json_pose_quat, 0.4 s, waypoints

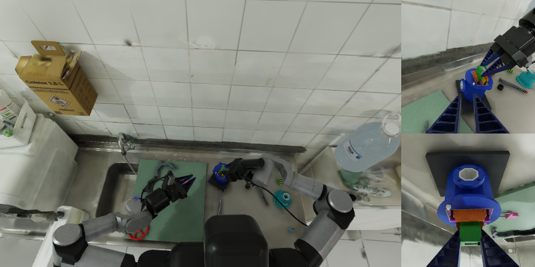R 424 -61 119, 27 42 -86, -84 55 0, 26. L 371 94 182, 61 -77 -21, -72 -64 27, 19. Camera 58 50 1170, 48 0 -88, -2 -100 -1
{"right": {"position": [0.424, -0.061, 0.119], "rotation": [0.229, -0.459, 0.849, 0.126], "gripper": 0.026}, "left": {"position": [0.371, 0.094, 0.182], "rotation": [0.351, 0.739, -0.237, 0.524], "gripper": 0.019}}

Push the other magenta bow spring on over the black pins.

{"right": {"position": [0.423, -0.061, 0.107], "rotation": [0.229, -0.458, 0.850, 0.126], "gripper": 0.000}}
